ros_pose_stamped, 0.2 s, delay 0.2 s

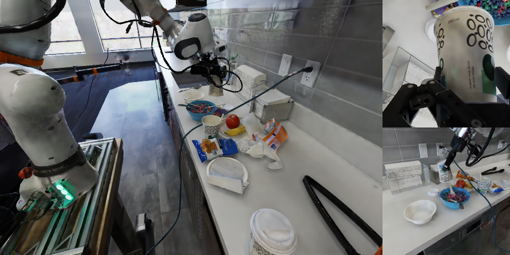R 636 389 205, 39 33 -86, -74 67 -8, 69. Camera 315 -445 496, 17 81 -55, 97 -23 -3
pose: {position: {x: 0.6362, y: 0.3890, z: 0.2049}, orientation: {x: -0.403, y: 0.875, z: 0.072, w: 0.259}}
gripper: {position: 0.0688}

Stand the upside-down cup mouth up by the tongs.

pose: {position: {x: 0.6452, y: 0.3297, z: 0.2178}, orientation: {x: -0.431, y: 0.872, z: 0.066, w: 0.224}}
gripper: {position: 0.0689}
